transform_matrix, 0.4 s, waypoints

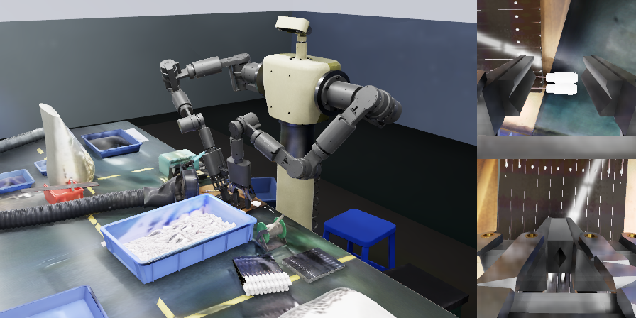R 253 -146 32, -13 36 -92, 94 35 1, 0. L 253 -23 50, -18 -12 -98, -30 95 -6, 44. Camera 1243 1419 878, -52 -78 -34, -83 56 0
right matrix: -0.324 0.938 -0.127 0.253 0.864 0.348 0.364 -0.146 0.386 0.008 -0.923 0.032; gripper: 0.000
left matrix: -0.935 -0.304 -0.183 0.253 -0.286 0.951 -0.122 -0.023 0.211 -0.062 -0.976 0.050; gripper: 0.044

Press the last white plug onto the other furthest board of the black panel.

right matrix: -0.243 0.965 -0.100 0.243 0.914 0.263 0.308 -0.173 0.324 -0.017 -0.946 0.084; gripper: 0.040
left matrix: -0.937 -0.307 -0.164 0.220 -0.276 0.943 -0.185 -0.006 0.212 -0.128 -0.969 0.109; gripper: 0.062
